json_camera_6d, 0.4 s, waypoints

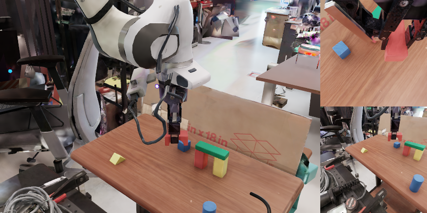R 38 76 768, 3 87 49, -4 49 -87, 30. Camera 546, 0 -89 -46
{"arm": {"position": [0.038, 0.076, 0.768], "rotation": [0.999, -0.003, -0.046, -0.038, 0.493, -0.869], "gripper": 0.030}}

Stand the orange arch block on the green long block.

{"arm": {"position": [0.098, 0.063, 0.780], "rotation": [0.911, 0.184, -0.370, -0.413, 0.433, -0.801], "gripper": 0.000}}
